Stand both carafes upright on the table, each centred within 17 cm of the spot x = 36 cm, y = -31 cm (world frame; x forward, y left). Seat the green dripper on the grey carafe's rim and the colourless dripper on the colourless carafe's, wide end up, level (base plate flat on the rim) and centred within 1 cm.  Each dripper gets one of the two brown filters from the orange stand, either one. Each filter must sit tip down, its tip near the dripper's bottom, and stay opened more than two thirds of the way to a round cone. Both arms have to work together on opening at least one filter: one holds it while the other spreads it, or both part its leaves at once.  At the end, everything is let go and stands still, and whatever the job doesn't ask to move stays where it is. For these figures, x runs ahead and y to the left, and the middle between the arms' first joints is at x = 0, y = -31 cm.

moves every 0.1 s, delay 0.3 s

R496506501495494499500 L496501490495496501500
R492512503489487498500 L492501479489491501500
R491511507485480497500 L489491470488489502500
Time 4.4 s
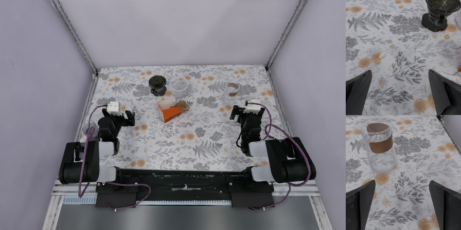C560 R580706379517512598599495483087 L427710380515518597599494486086

R490502513485475496500 L489485465488487503500
R488491520486470496500 L487489460485487503500
R486491521484466496500 L485493458482487502500
R486494520483464496500 L481490453481488501500
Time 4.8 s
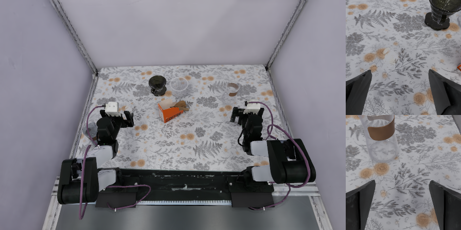C560 R580711379510523597599493492087 L426705375509521597600495491086

R487497518481464497500 L478487448480489501500
R487503517480464498500 L473491442479491500500
R488505516480465500500 L468495438478492500500
R489502515482467501500 L463501443480494500500
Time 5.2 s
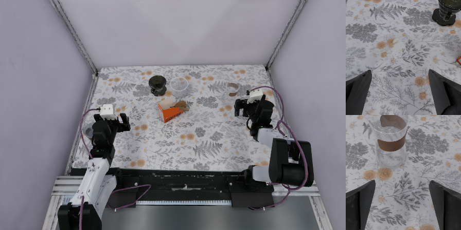C560 R581706388487534593598490517087 L423698364499528596600497502086

R490500513484470502500 L467503450483498500500
R491498511488474502500 L467508462486500499500
R492497510490477502500 L467510472489501500500
R494496508494482502500 L474516488490503499500
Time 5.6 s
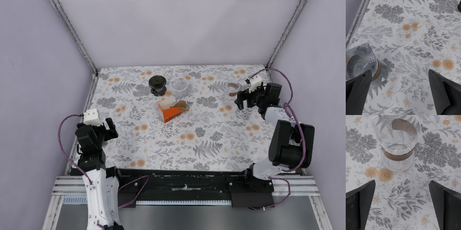C560 R581706397463550579589494545087 L408693348481541589598499521086

R496494509496487502500 L478519499492504499500
R496495503498491502500 L489514508495506500500
R496494501499494502500 L493511510497506500500
R496494499500495502500 L496504508500504502500
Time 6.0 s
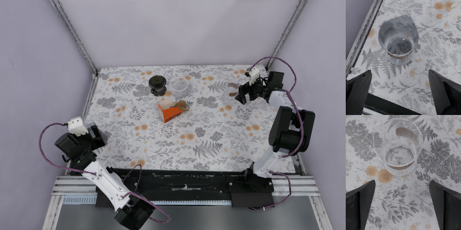C560 R580705402450556566580499561087 L394699337473555579595500533086

R497494500501496503500 L497501506501503502500
R497493501502496502500 L499498505502503503500
R497492502502497502500 L499497505502503503500
R498493502501497502500 L500497504502503502500
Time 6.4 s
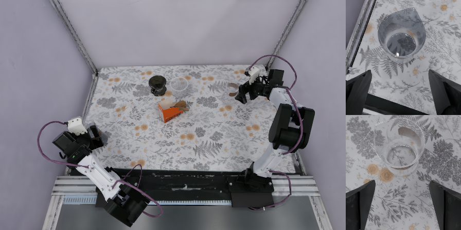C560 R580706402448558563577501563087 L392704338477561576595498530086

R499495501 L500498504501503502500
L501498504501503501500
R499502498 L501499503
R499502499 L501499502
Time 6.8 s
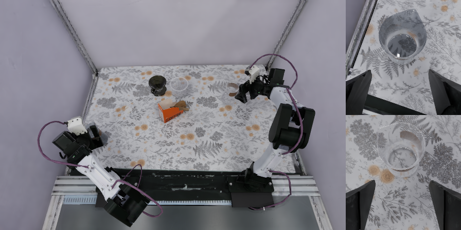C560 R580704403446556562576501565087 L391704339476560576595499530086

R499502499
R499502500
hold
hold
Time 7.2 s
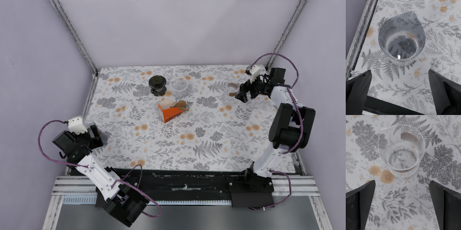C560 R580703403444556562575501566087 L391703340477559577596501528086

hold
hold
R496504508501501500500 L494502509502498502500
R492508516502502500500 L488505519503498504500
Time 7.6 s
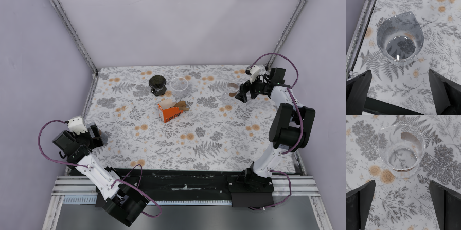C560 R580704403444556562575501566087 L392703340478559578596500527086

R486515524 L485514529503497503500
R480519529 L483521534502496502500
R480518529501503499500 L483522531501495502500
R484515528501504498500 L484518527502494503500
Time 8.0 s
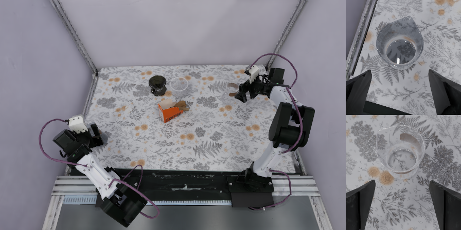C560 R578705405444555562575501567087 L391704343479558579597501525086

R490506525502504498500 L486512520502495503500
R494500522503504498500 L489508515502495503500
R499496517503504498500 L491504509501495502500
R501495512503504499500 L494502504501496502500
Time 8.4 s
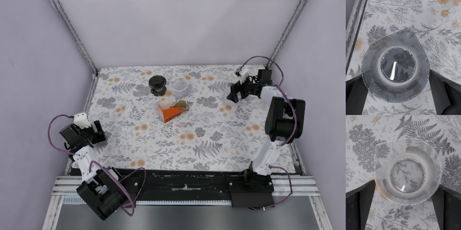C560 R571713409442556559573504568087 L390714350483561577597498524086

R503494510503504499500 L495500501501496502500
R503494509503503499500 L496500499500496501500
R503495507502503499463 L497502498499496500464
R502496506501503499463 L498503497499496500464
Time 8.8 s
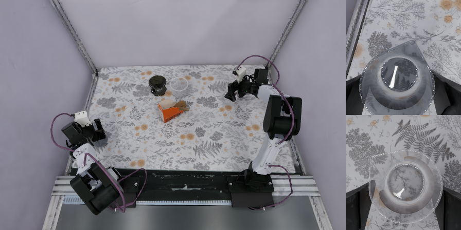C560 R569715413443556560574503568087 L388715354481560578597499524086

R502490505501503499472 L499497496498496500473
R502485504500502499482 L500491496498497499482
R497481499501502499482 L508488496498497499482
R491477493502501500482 L516484498499497498482
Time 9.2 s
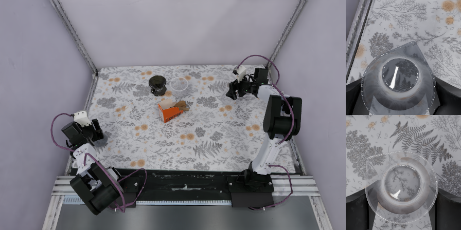C560 R569715413444556561574502567069 L388715354480560578597499526069

R480474479502501501490 L531479502
R471468467503501501490 L540473505501499499490
R462462453504502501490 L552468509503500500490
R456457448505502501490 L558465511505500501490
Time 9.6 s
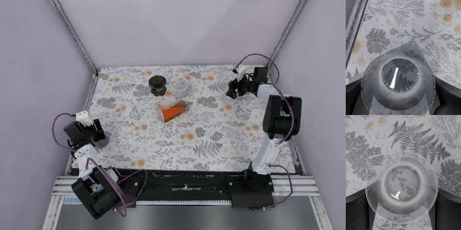C560 R570714414446558561576503565069 L390715353479561576596499527069

R454460445506503500490 L565465514506501501490
R455465444506504500490 L567466515507502501490
R456476444506505500490 L567471514508503500490
R458483444505506501490 L567475514508503500490
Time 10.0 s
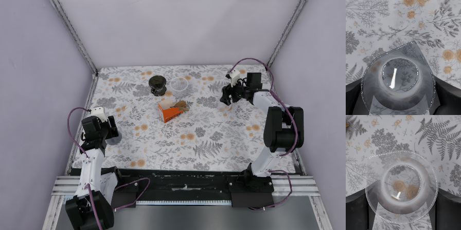C560 R557708399446559559576505565069 L412710356489562578599498515069

R459490446505506501490 L569483513507506499490
R459494448505507501490 L572486514508508499490
R459497451506507502490 L568487515509510498490
R460500454506508502490 L565487514509511497490
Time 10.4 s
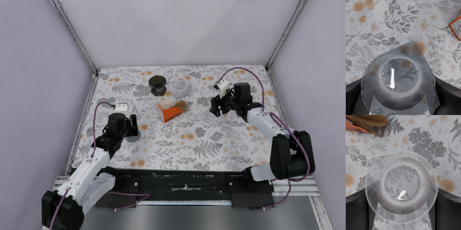C560 R540703379446559559575503566069 L439707357503561579600499497069

R465501460506508503490 L556484516509510496490
R469500467506508503490 L550485516508510496490
R475498476506508504490 L538485515508507495490
R478497482507507504490 L529485515508506495490
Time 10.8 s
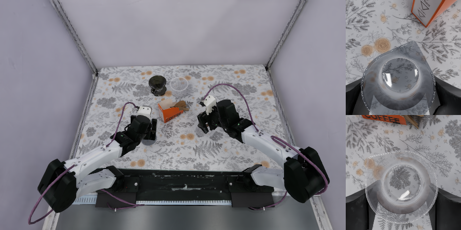C560 R524706359445560558573502568069 L460713355515565575598502479069

R485496491507506505490 L518490513507503496490
R490498497506505505490 L511496511506502497490
R497503502505505504490 L508496508505501498490
R500509504504504502490 L505496506504501498490
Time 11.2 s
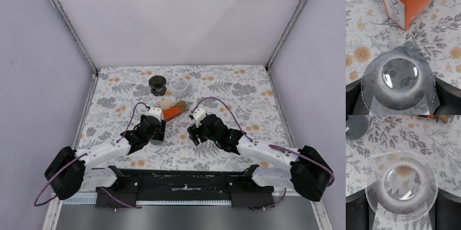C560 R514709347445560558573500569069 L469715356522564574596501471069

R501508504504503502490 L504495504503501499490
R501503505504503502490 L503495503
R500496505504503503490 L502495503
R499493506505503503490 L502495503
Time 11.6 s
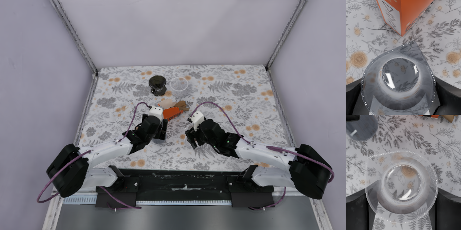C560 R513711345446559559574500567069 L471715358523562575595500470069

R499493505504502503490 L502495503
R499494505504502503490 L502496503
R499495505503502503490 L502497502
R500496503503501502490 L501498502
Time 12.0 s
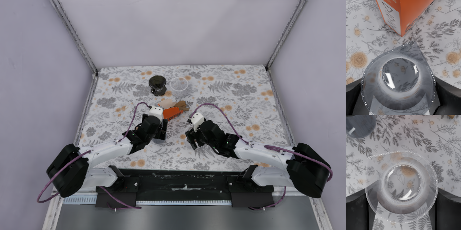C560 R513713345446559560574500567069 L471715358524561575595500470069

R501497502 L501498501
R501498501
R501498500
R500497500
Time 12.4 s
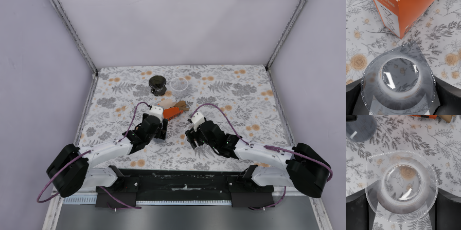C560 R513712347446557562575500566069 L472714359524560576595500469069

R500498500
hold
hold
hold
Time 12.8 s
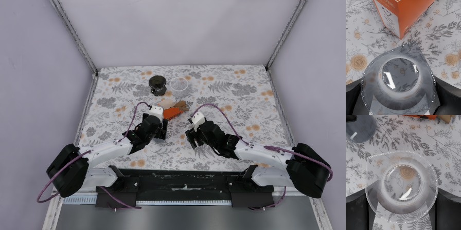C560 R513712347446556563575500566069 L472714359524560576595500469069

hold
R500504499 L501503502
R500507499501500501490 L504507504
R502511498 L504507504
R502513497500500500490 L503504503
R500509498 L500503500
R498504500 L499503499
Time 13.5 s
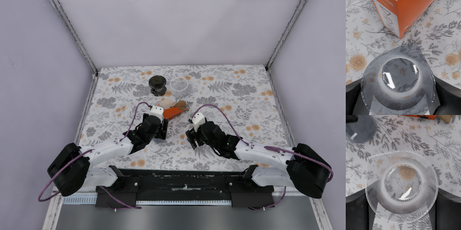C560 R513713346446555563576500566069 L472715359524560576595500469069

R499504499499500499519 L497504498499500501519
R501507498498500498519 L496506497498499502519
R509504491497501496517 L492501488497499503517
R517502482496501495500 L487496479496499504500
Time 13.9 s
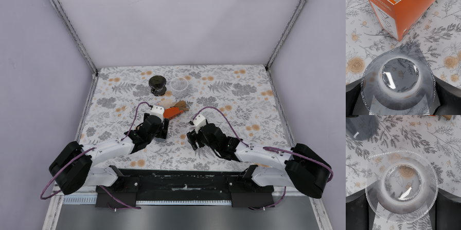C560 R514714346445555563576500565069 L473715360525559577595500469069

R525498473495500493500 L483491469496498504500
R531498467494500492500 L479486465496497504500
R536500462492496488500 L476485460494496503500
R538502459490492484500 L473487456491496504500
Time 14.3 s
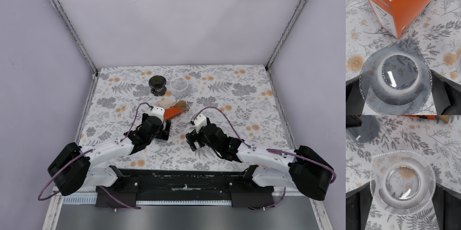C560 R514711345444552565576500566087 L473714358526559576595501468087

R533494471490486481500 L474479463488497502500
R523480485491480481500 L477469472486497500500
R510470511493476481500 L480461500484496496500
R504469529494474480500 L483461520482497494500
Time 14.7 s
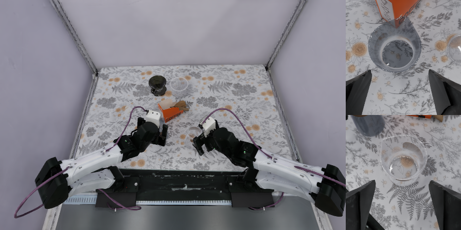C560 R521703337442551564574499568087 L470706347528559576594498467087

R495479544495473479500 L482474546481495493500
R488488551494471479500 L487486559480497492500
R483497556496472481500 L490506565480499492500
R481497558498473483500 L491515567481499491500
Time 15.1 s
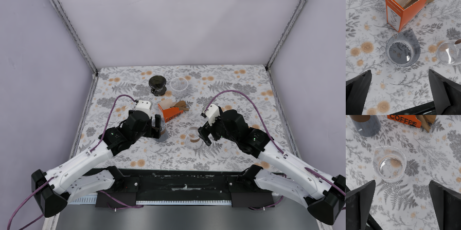C560 R525687346441557558565490576087 L465689352527561574596487475087

R477502560500474485500 L492519565483499490500
R476510562500475485500 L494517568486498488500
R474521562501477485482 L494520569487497488483
R473528561501478485482 L493523569487496488483
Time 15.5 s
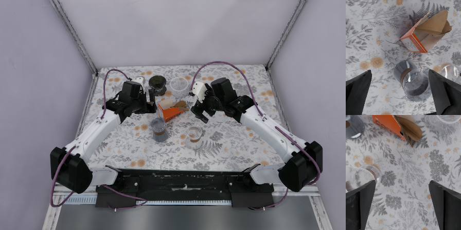C560 R521683366443567548549481585087 L460690373523572566597480488087

R471537556502480486473 L492524567488495488473
R470543553503481486485 L491525565488494488485
R472549542503483487479 L490525556488493488479
R473551535503485488488 L490523550488493489488
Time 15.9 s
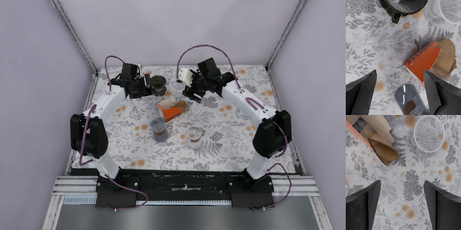C560 R511684392444571542527468591068 L456698401525578558595470498069

R478549524502488489487 L491520539488494490487
R478544518503489491495 L492516531489495491494
R482536511502491493500 L493513520491497492500
R485530506500493494500 L494510513492497493500
